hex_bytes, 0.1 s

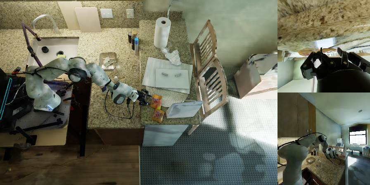R 109 1507 688, 79 61 -7, 17 -10 98, 67. Camera 1641, 1 89 45, 100 -1 0

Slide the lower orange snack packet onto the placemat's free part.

7F080E8188008008003DA
